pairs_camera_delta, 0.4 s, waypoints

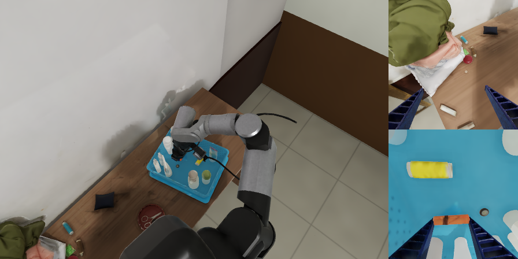R -53 116 1139, 2 50 87, -55 73 -41, 58. L -471 577 668, -25 -37 89, 94 -29 15, 103. Camera 1063, -2 -50 -87

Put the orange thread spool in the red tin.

R: position x=+0 y=-5 z=-9 rotation rx=+0.0 ry=-0.1 rz=-0.1 grip=-6
